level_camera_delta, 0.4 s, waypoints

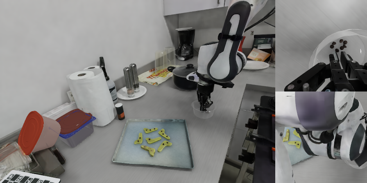R 288 468 620, -1 100 -1, 4 -1 -100, 13. Camera 488, -6 45 89, 99 13 0

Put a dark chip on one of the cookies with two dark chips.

R504504502501501499499
